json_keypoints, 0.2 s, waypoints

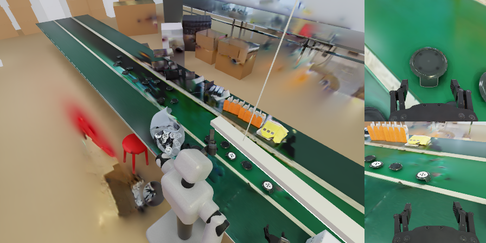R 267 -440 238, 90 35 -24, 37 -93 3, 72. L 564 321 62, 58 58 -57, 71 -71 0, 72. Camera -299 -321 1348, 45 55 -70, 77 -64 0
{"right": {"points": [158.8, -482.0, 266.9, 250.0, -396.7, 236.2, 284.3, -482.4, 239.1]}, "left": {"points": [494.9, 251.2, 130.6, 596.8, 288.7, 61.9, 531.6, 353.7, 62.3]}}

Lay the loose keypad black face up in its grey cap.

{"left": {"points": [494.5, 251.3, 131.0, 596.6, 288.6, 62.3, 531.3, 353.7, 62.4]}}
